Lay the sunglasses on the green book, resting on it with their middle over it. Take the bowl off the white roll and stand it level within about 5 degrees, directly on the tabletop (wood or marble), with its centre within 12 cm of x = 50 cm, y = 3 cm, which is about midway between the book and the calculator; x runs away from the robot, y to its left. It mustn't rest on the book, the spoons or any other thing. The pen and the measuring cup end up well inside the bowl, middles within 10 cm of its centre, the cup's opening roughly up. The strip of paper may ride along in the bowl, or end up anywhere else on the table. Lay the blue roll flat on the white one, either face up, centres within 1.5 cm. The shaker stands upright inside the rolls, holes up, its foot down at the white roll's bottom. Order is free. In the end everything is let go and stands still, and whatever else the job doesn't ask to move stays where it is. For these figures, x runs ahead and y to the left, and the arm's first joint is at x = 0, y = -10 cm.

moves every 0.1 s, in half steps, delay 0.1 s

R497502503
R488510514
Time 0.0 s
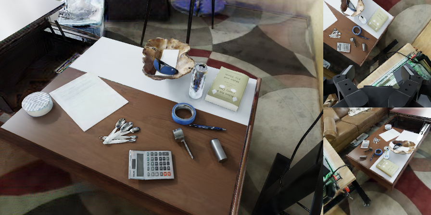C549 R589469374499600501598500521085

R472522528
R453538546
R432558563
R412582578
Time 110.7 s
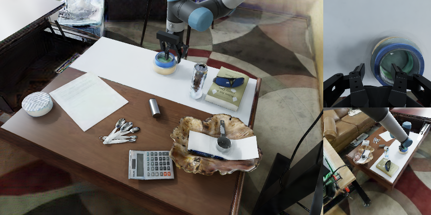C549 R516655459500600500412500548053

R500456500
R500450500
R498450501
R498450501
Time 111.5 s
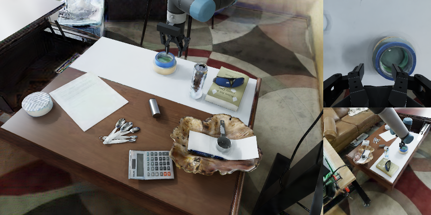C549 R516645459500600500412500548052

R498446501
R500458502
R500470500
R500482500
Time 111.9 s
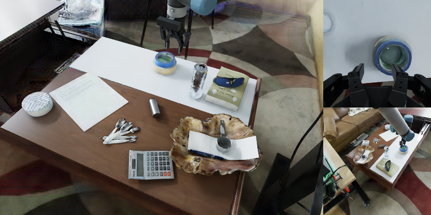C549 R516640459500600500412500548052

R500490500
R500492500
R500494500
R500496500
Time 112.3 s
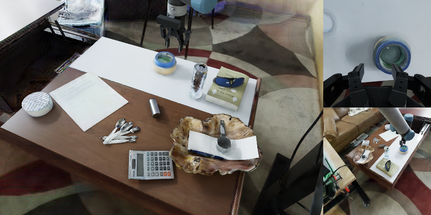C549 R516639459500600500412500548052

R498496501
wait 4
R492506490502496500500
R476518457507486498500
R454536408516470496500
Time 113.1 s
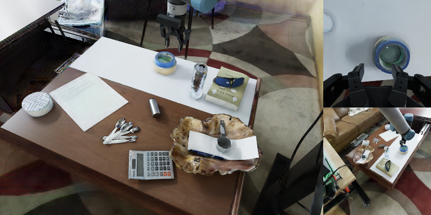C549 R515638459500600501412500547052

R431554350524454494500
R419570291533438494500
R435560320526448494500
R437562288533440494500
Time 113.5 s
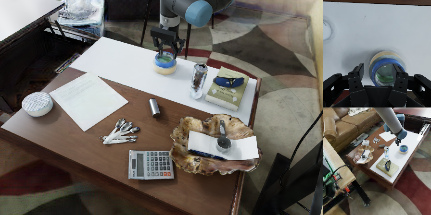C549 R506643442501599512404497529052

R445560263537436493500
R461548306530448495500
R469546283532442496500
R481538276534440496500
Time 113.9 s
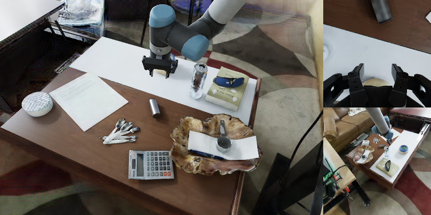C549 R499649418498597525400497506052

R493532271536440497500
R503526286534444496500
R511520329526456496500
R513514384517472498500
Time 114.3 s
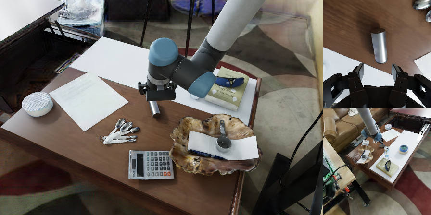C549 R497651392492592538402499482052

R512512429509482498500
R512510462504492499500
R509510480
R509510488
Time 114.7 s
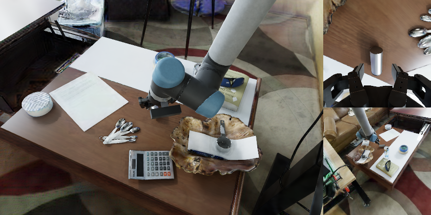C549 R498652385489591541403499475052

R508510492
R508508494
R505506495
R505504497
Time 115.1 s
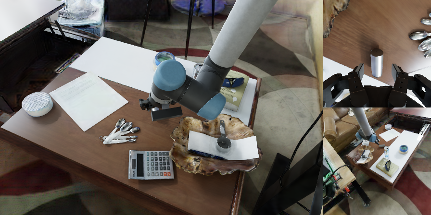C549 R498653384489591541403500475052

hold
hold
hold
hold
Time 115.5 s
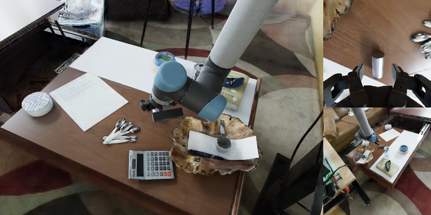C549 R499653383489591541403500475052

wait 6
R493524511
R490574530
R490600539
R493590533
R498566522
R501540513
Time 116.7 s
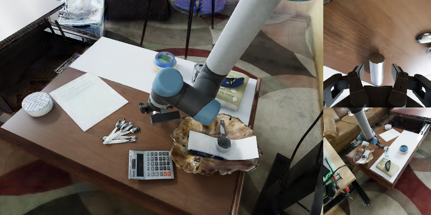C549 R497663387489591541403500475052

R503522505
R503512503
R504508501
R502506500
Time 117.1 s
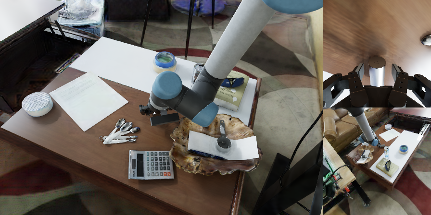C549 R497665388489591541403500475052

hold
hold
hold
hold
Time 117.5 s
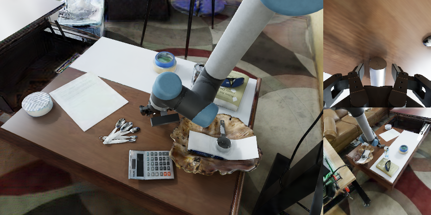C549 R498666388490591541403500475052

hold
R500498500500500500460
R500498500500500500460
R500498500500500500460
hold
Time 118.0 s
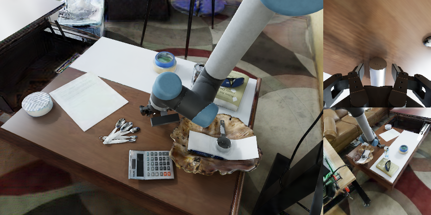C549 R498666388490591541403500475040

R500496500500500500461
R500496500500500500470
R498496500500500500470
R498496500500500500470
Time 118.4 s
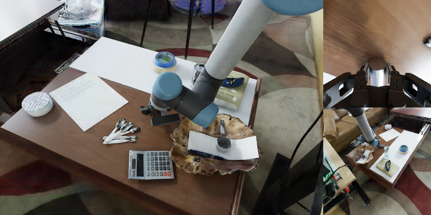C549 R498666388490591541403500475030

R498484501
R498474501
R498464501
R498456500
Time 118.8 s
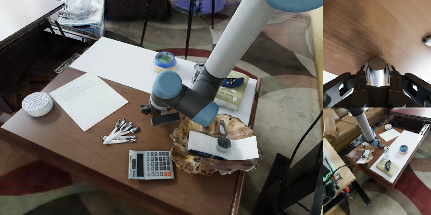C549 R498664388490591541403501475030

R498464500
R498462500
R498460501
R498456501
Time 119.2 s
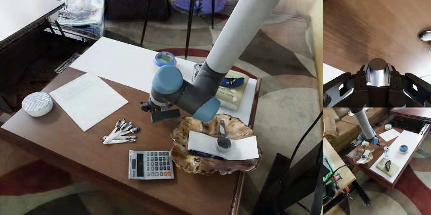C549 R498659388490591540403501475030

R498452501
R498460501
R498472501
R498482500
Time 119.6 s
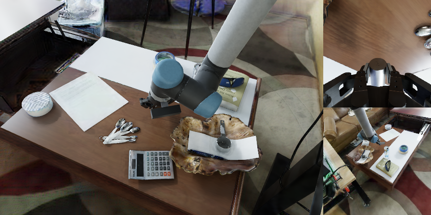C549 R498654388490591540403501475030

R498490500
R498494501
R498496501
hold
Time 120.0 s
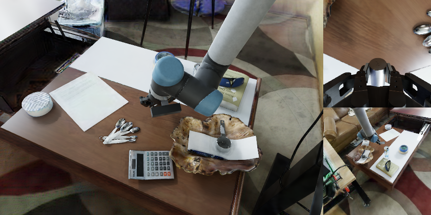C549 R498653388490591540403501475030

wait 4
R500502502500502502490
R496504509494508507490
R492508523486516513490
R488510540476528523490
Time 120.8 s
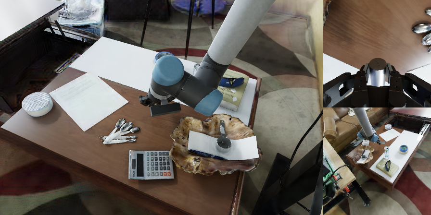C549 R497653389489591540403498476030

R481512557463540532490
R479508575453552539490
R475502591442562547490
R473492607435572553490
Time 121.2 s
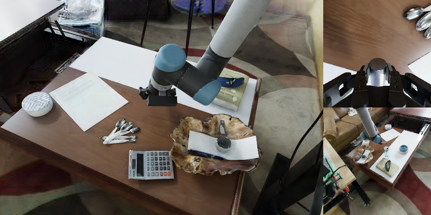C549 R495654396482594528402482495030

R472476623427578558490
R477460639422584563490
R483440653418586563490
R493420665413586564490
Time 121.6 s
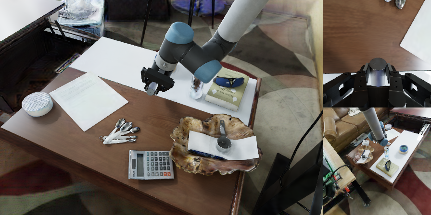C549 R491651410464593508414464535030

R505402675411584566490
R518386680409580565490
R532374682409574563490
R547366679412568562490
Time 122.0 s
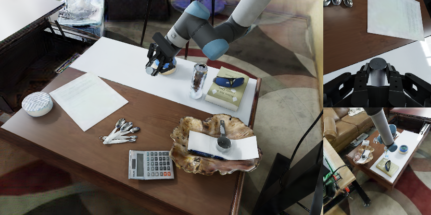C549 R492640431440579492443464574030

R559362674417560557490
R568364662424552553490
R574372645432542549490
R573386626442534543490
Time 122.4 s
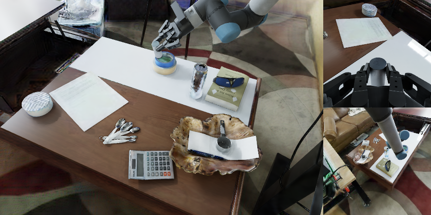C549 R498624451420559486471483594030

R565406601454526534490
R549430573467518525490
R533456548480512515490
R520474528487506509490
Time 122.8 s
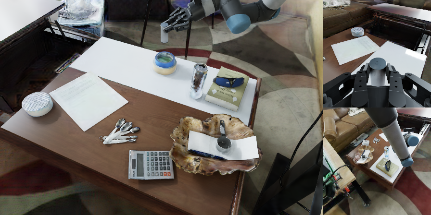C549 R506614462412545486483498598030

R511486515493504504490
R504492507
R503496505
hold
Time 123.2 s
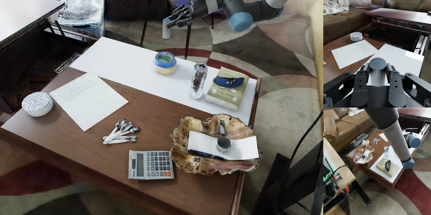C549 R507612464411543486484500599030

hold
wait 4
R498510501
R496536507
R495574513
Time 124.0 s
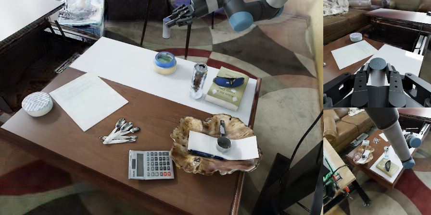C549 R507612465411542486484500599030

R494618515
R495656511
R497680503
R502690492
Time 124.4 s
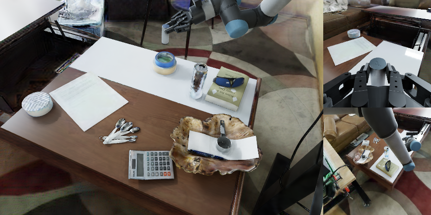C549 R506625467411542486485500599030

R505682481
R509660473
R509624473
R508586475
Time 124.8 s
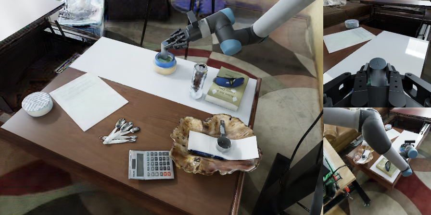C549 R506645467411542486485500599030

R507554481
R504532485
R503520488
R502516490
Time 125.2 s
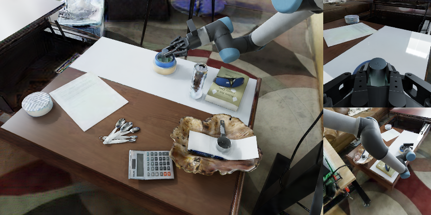C549 R507650465411542486484500599030

R502512490
R502510492
R501508494
R501504496
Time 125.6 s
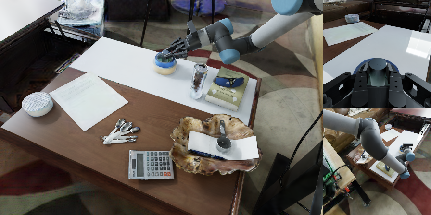C549 R507651464411543486484500599030

hold
hold
R500498500500500500514
R500498502500500500510
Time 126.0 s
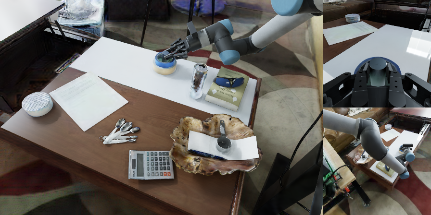C549 R507652464411543486484501599030

R498498501502500500510
R498496501502500500510
R503486503502500500507
R508474502
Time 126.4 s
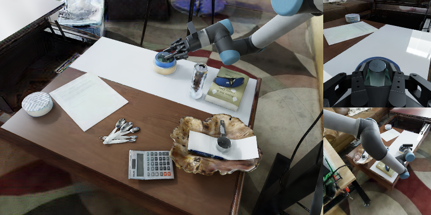C549 R507652464411543486484500599040

R512464503
R515456506
R517452506
R517452506
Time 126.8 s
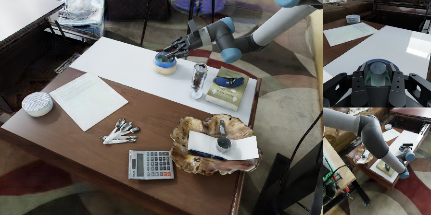C549 R508648464411543486484500599040

R517452506
R516450508
R516450508
R518448509
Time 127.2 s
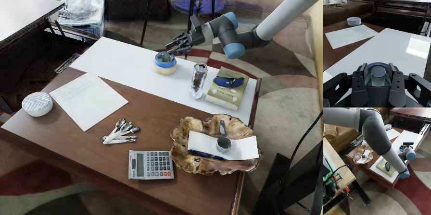C549 R510643464411543486484500599040

R518448509
R519450507
R514460508
R509472506
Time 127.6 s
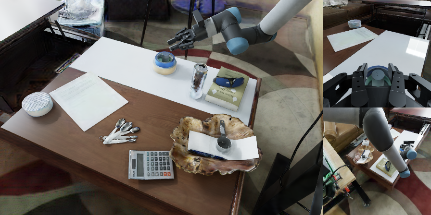C549 R512638464411543486484500599040

R507482506
R503488505
R503492505
R503494505
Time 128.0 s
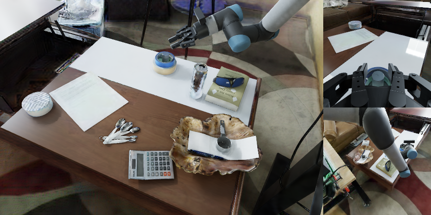C549 R513636464411543486484500599040

R501494504
R501496504
hold
hold
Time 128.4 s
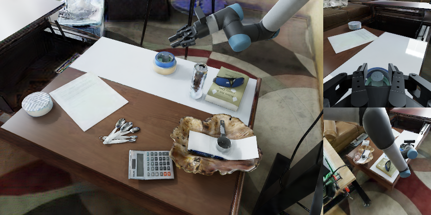C549 R513635465411542486484500599040

hold
hold
hold
hold
